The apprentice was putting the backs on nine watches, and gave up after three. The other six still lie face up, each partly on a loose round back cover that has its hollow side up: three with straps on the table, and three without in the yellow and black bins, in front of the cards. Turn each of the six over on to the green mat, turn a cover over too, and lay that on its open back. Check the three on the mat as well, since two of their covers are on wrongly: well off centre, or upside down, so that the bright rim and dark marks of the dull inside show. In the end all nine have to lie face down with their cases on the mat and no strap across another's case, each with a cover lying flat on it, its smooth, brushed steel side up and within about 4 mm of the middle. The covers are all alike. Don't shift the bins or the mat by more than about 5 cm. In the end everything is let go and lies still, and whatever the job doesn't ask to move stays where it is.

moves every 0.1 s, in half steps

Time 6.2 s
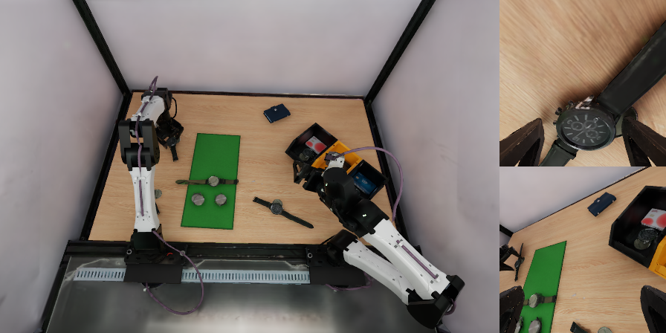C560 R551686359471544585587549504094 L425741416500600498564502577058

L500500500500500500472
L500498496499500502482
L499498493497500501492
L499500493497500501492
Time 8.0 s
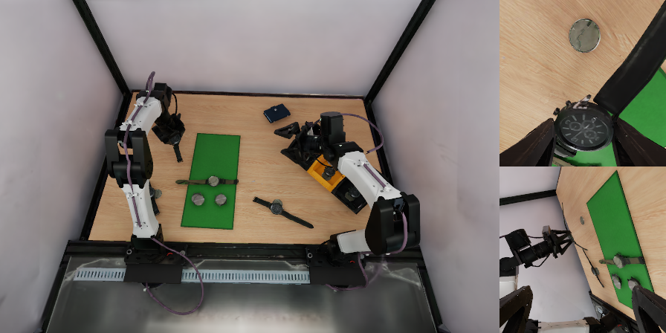C560 R529688386416543534531588464080 L437719404510598515578482560044

R411430532451434579500 L642396508591572469490
R420434514461442566500 L642396512595574470490
R430438501469450552500 L644390513597576469490
R449444487483466534500 L644382508601578471490
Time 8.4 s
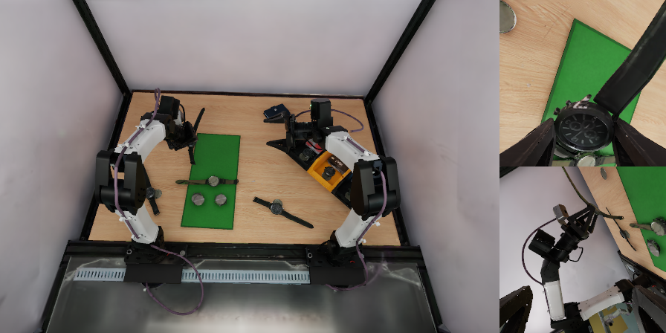C560 R518685392403521508515585449080 L454714399531587540588458523044

R458448482494474524500 L646376505603580472490
R472458484500484515500 L649370502607582471490
R485466489502488512500 L649366495609582472490
R490476492501492507500 L650362489611582473490
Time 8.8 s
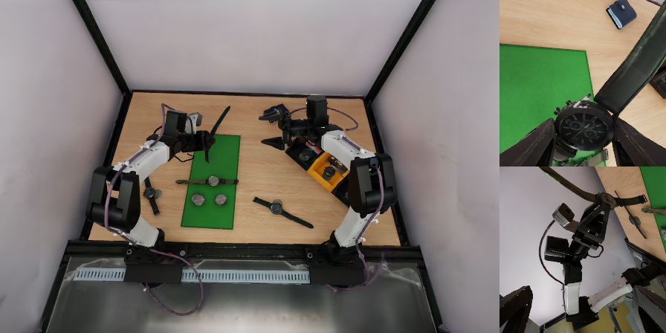C560 R515682391401515502512585449080 L472708396555565552583450475044

R493480491501492507500 L650356483614582472490
R493484491500492504500 L649350476618580472490
R493484491500492504500 L646348468621580470490
R493488491500492504500 L637354464614574472490
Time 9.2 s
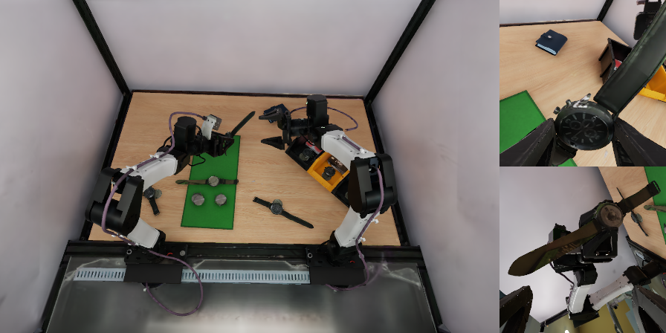C560 R514681390401514500512585449080 L491697393579536550561464430044

R494490493 L624368463607568473490
R496494498 L595394466585554477490
R499496502 L571408469571542480490
L544420477552528485490
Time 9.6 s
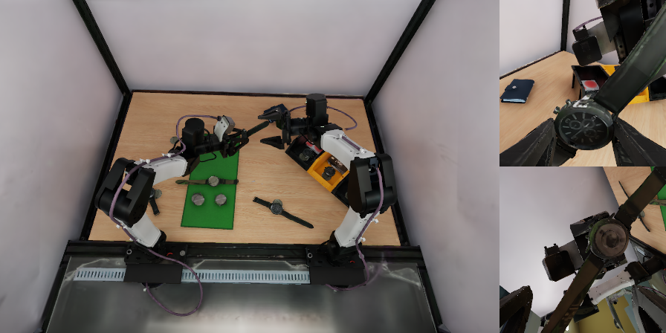C560 R514679390401512498512586450080 L503690390591516539541486410044

L531430483539520486490
L523440486529514488490
L520448489522512490490
L518454488518510493490
